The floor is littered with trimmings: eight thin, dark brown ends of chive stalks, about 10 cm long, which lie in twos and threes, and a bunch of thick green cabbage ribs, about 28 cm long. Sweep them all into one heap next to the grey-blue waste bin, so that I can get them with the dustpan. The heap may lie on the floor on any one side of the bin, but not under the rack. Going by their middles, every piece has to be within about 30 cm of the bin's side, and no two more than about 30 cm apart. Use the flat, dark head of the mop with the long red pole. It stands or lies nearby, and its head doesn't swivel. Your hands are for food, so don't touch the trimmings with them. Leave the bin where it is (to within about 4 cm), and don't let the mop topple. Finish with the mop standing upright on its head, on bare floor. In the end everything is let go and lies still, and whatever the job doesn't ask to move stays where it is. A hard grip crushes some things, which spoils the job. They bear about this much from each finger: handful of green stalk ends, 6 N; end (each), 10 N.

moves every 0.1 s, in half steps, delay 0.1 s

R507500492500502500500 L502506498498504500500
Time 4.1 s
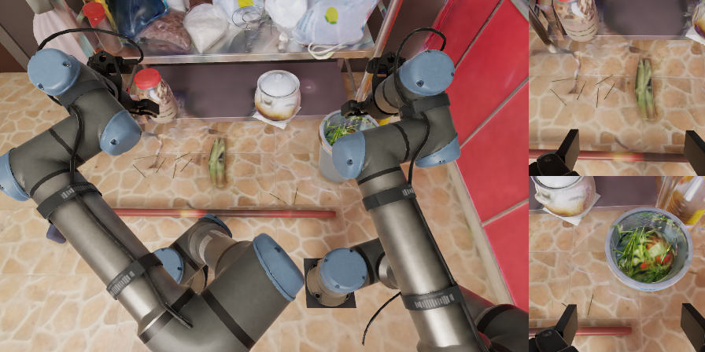C560 R566646382498587549600502500087 L411644381500587549600499502088

R513498483500506500500 L504514498496508500500
R531496462498512500500 L512534495490518501500
R542494447498518500500 L517548491486526501500
R553494436498520500500 L525572486480540502500
R553492434500522500500 L529584484476548504500
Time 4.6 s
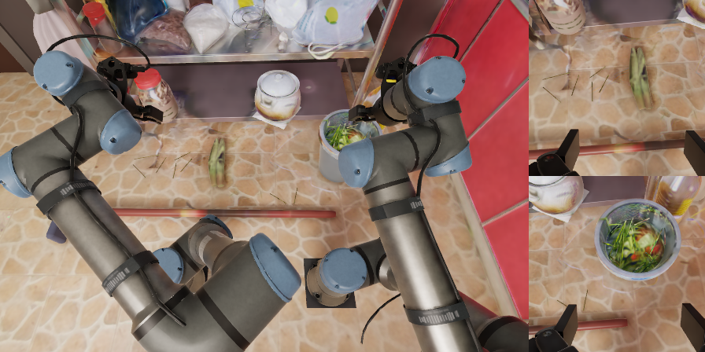C560 R573645373503588548600502491087 L414652379506591541599500486088

R555494432498522500500 L538598481473554508500
R553494432498522500500 L540600479473554510500
R553494432498522500500 L544606479475554512500
R553492432500522500500 L542608481475554514500
R555490432500522502500 L544612479477554516500
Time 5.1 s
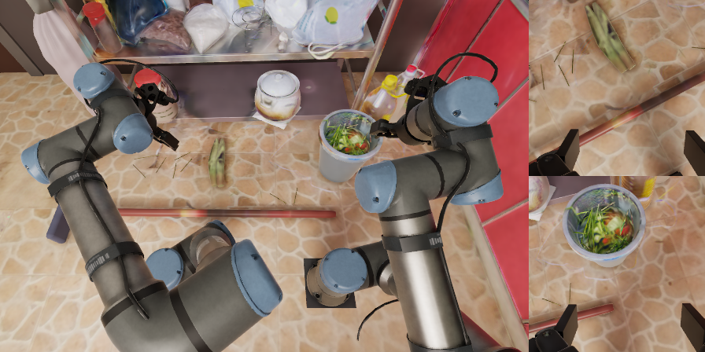C560 R586644356512588545596502472087 L424679374510598514581500442088

R555490432498520502500 L544612479479556518500
R553490432498520502500 L546616479480556521500
R553492432498520500500 L544620479482556523500
R553492432500522500500 L544626477484554523500
R553492432500522500500 L544630477486554525500
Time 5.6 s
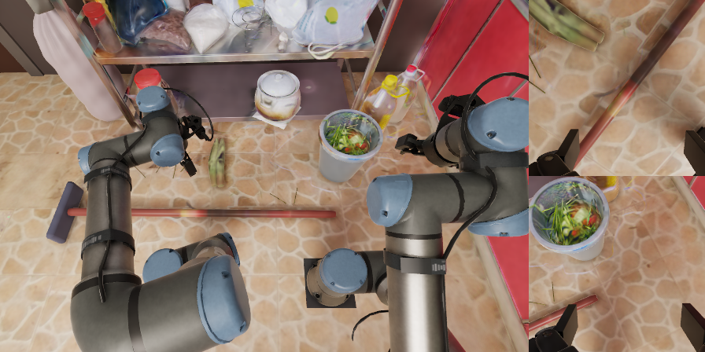C560 R599643340519589541590502456087 L434706369495600498548501412088

R553492432500522500500 L542636479488554525500
R553492432498522500500 L540642479490552525500
R553490432498522502500 L532644480492548523500
R553490434498522502500 L527646482494544524500
R549492438500520502500 L515634487497536518500
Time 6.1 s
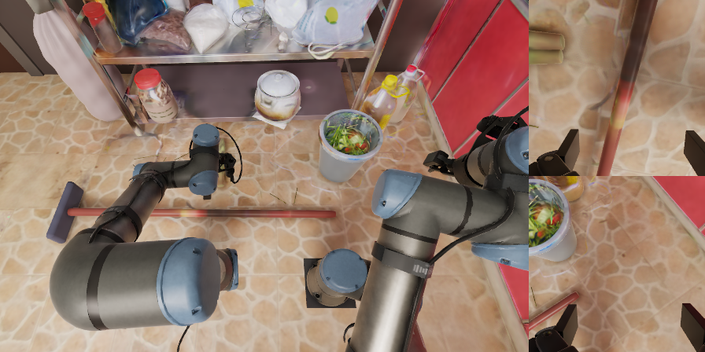C560 R610641326524590537581502442087 L441736365476597497514500401088

R544494443500518500500 L507624488499528514500
R531494460500512500500 L496598494499516508500
R522494474500508500500 L492582493500510506500
R509496491 L490550497
R504498496 L492534497
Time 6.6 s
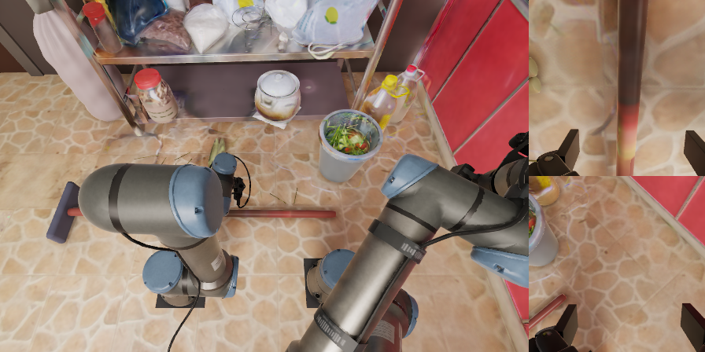C560 R617641317527590534576502435087 L441759364469595500500500400088

L496514502
L498508500
hold
hold
hold
L496510500500500500480
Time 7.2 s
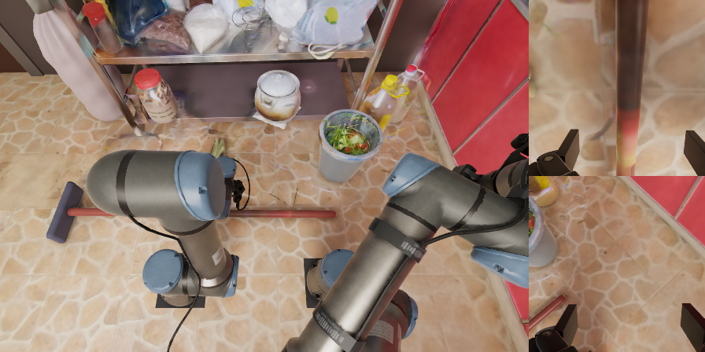C560 R617640317527590534576502435087 L441760364469595500500500400087

L492520499500500500480
L482546499500500500481
L474566498
L468586498
L466592497
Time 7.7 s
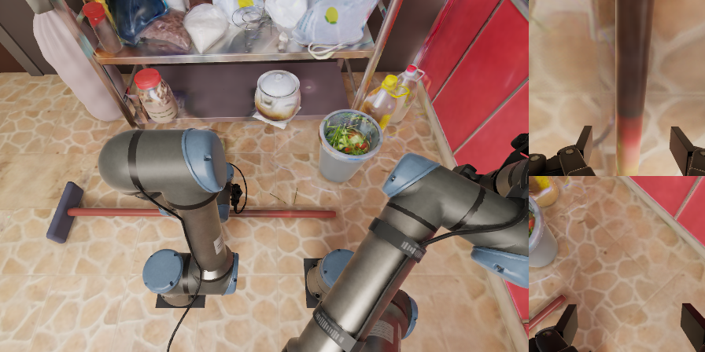C560 R617640317527590534576502435087 L436771364469595501500501400068

L470584496
L474572496
L482548497
L488532499
L496514500
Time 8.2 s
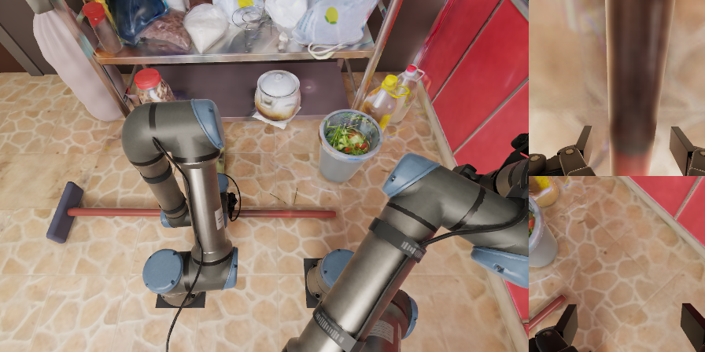C560 R617640317527590534576502435087 L431786363469595500500500400068

L498506502
hold
hold
L500500500500500500460
L500500500500500500460
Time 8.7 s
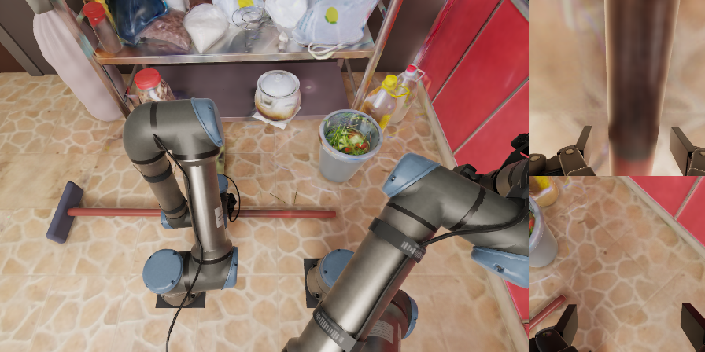C560 R617640317527590534576502435087 L431786363469595500500500400060

L500500500500500500460
L500500500500500500460
L500500500500500500463
L500500500500500500464
L500500500500500500464
